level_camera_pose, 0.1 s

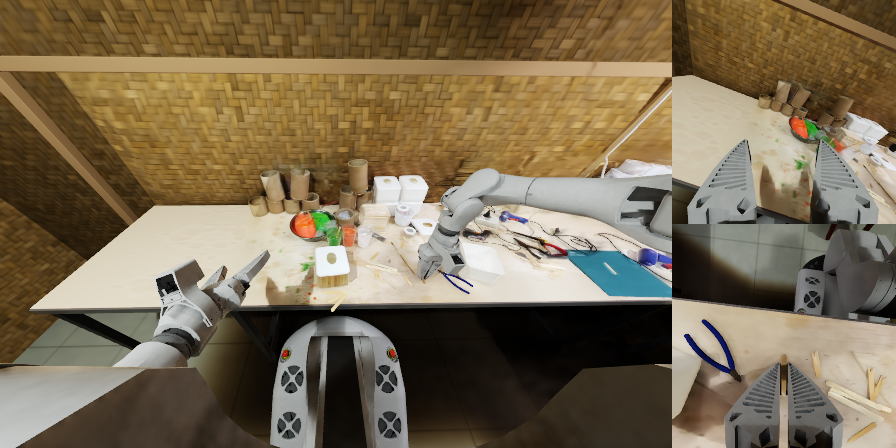R 339 623 412, 0 100 0, -99 0 -13, 9. L -244 416 317, -2 39 92, 94 -32 15, 119. Base. Camera 638, 0 66 75, 100 -1 0
R585656353500600500401500487009 L439604329498539592594468515119 B500500500

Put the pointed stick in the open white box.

R585655353500600500401500487010
